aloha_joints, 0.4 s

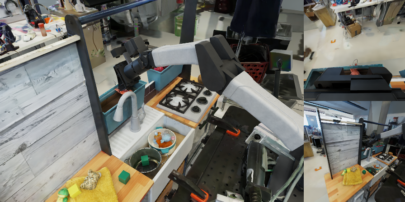R joints -9 162 139 -18 -12 -1, 670 -74 274, 76 8 -64, 0 -99 -12, 20. Camera 132 436 777, 47 -63 -61, -80 -60 0
[-0.159, 2.830, 2.431, -0.314, -0.202, -0.016, 0.27]

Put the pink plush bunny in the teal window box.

[-0.159, 2.833, 2.436, -0.318, -0.199, -0.014, 0.80]
